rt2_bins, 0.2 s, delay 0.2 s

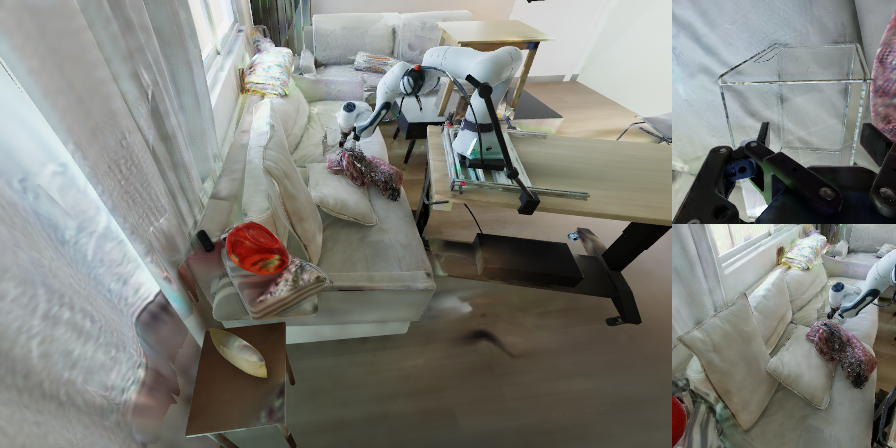R 620 -439 109, 12 -48 -87, 21 87 -45, 87. Camera 385 1268 1098, 12 -70 -71, -99 -17 0

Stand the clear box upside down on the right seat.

0 126 124 132 138 122 122 3
